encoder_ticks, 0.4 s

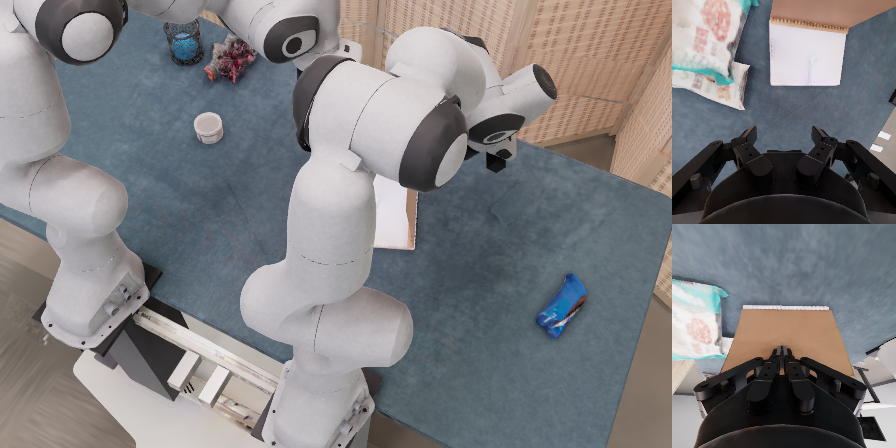R joints 10 10 -20 -133 36 118 -10, 449 -234 136, -19 51 -84, -93 -36 -1, 1. L joints 4 11 -31 -128 -3 130 -1, 448 5 151, -16 -6 -98, -91 -36 18, 85. Camera -355 -447 1271, 46 23 -86, 45 -89 0
2157,2158,1820,540,2453,3388,1929,1,2097,2169,1698,592,2019,3529,2034,85

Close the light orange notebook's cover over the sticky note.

2234,2082,1881,401,2432,3575,2043,0,2104,2141,1700,565,2020,3547,2055,85
